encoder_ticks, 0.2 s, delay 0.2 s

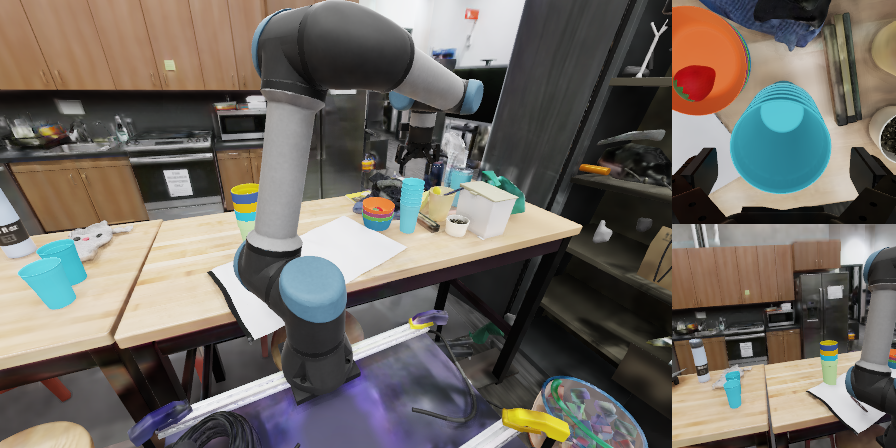R joints -248 -74 87 -102 -90 -53, 344 -506 225, 0 0 -100, -26 -97 0, 85. Camera -360 127 520, 79 -38 -48, -43 -90 0
-779,1202,3035,883,1024,1441,85

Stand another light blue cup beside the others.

-778,1212,3071,841,1024,1441,85
